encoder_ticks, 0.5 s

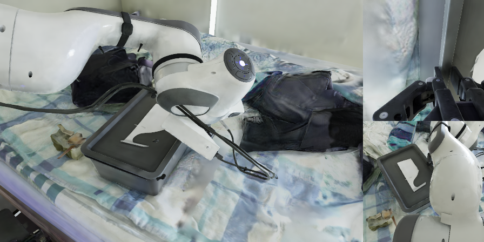R joints -10 21 -20 -94 39 105 -53, 625 -183 159, 16 47 -87, -20 88 44, 17. Camera 194 -504 657, 60 47 -65, 62 -79 0
1933,2286,1823,978,2486,3242,1448,17

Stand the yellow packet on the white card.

1932,2283,1823,972,2493,3249,1441,36
